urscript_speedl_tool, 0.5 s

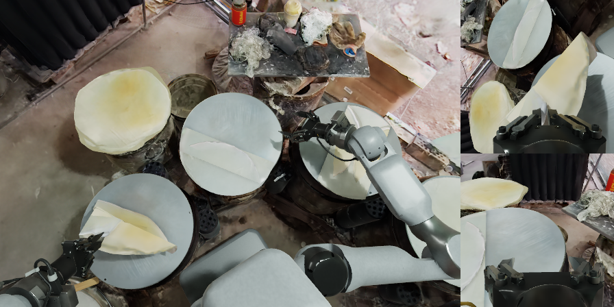R 203 978 467, -66 58 48, 60 1 80, 88. L -332 806 62, 20 81 55, 12 54 -83, 9. Camera 1899, 0 94 34, 100 0 0

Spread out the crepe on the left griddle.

speedl(in_tool([0.000, 0.000, 0.000, 0.00, 0.00, 0.00]), a=5) # right
rq_move(0) # right
speedl(in_tool([0.014, -0.073, -0.051, 0.12, 0.00, 0.04]), a=5) # left
rq_move(255) # left
